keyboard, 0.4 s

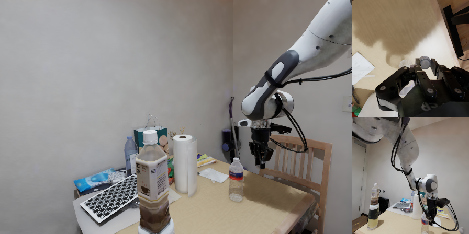R 358 331 714, 2 100 -2, 15 -2 -99, 29. Camera 515, -1 14 99, 100 4 0

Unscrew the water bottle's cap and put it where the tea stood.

> d27 f84 s14 x28
